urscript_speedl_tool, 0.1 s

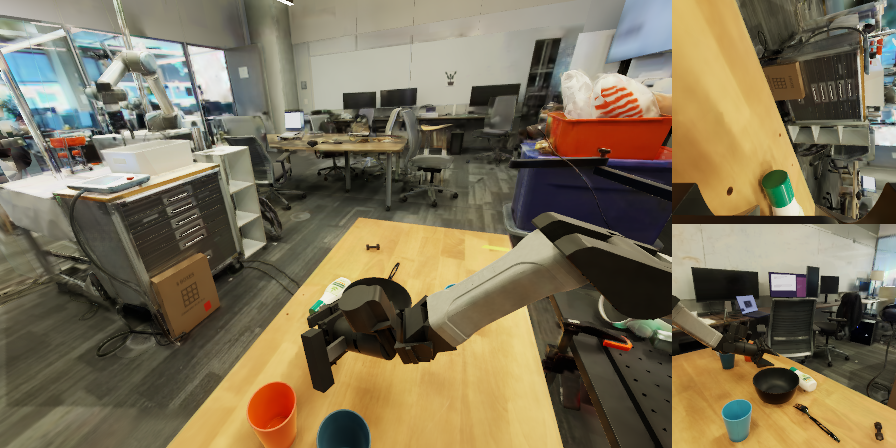R -47 445 452, -73 38 56, -17 -90 39, 48. Camera 519, -3 43 90, 100 6 0

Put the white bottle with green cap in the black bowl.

speedl(in_tool([-0.016, -0.022, 0.052, -0.03, 0.09, -0.22]), a=5)
rq_move(86)
